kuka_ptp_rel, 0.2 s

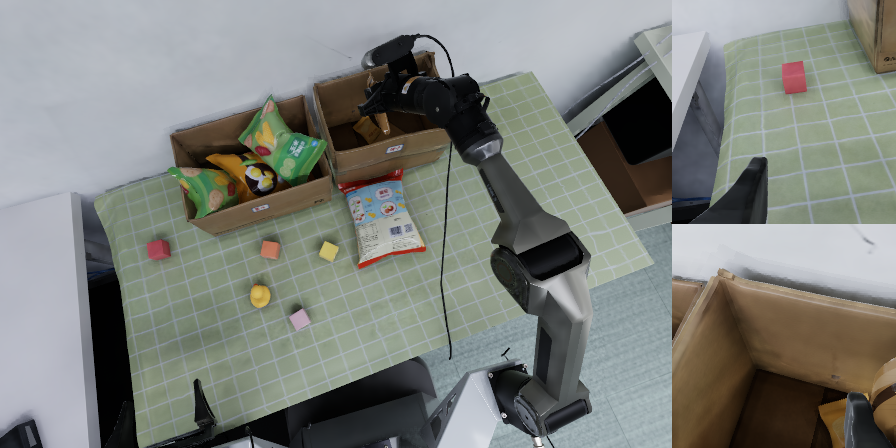R joints 9 137 -132 12 44 -15, 632 -184 206, 67 24 -70, 30 -95 -3, 18. L joints 5 0 1 0 23 10, 174 314 179, 93 8 -36, 1 -98 -18, 100. Camera 236 3 763, 25 -7 -97, -26 -97 0

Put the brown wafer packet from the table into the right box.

R: PTP_REL {A1 0.01, A2 2.73, A3 -1.01, A4 -0.44, A5 0.65, A6 0.38}
R: GRIP(14.7)
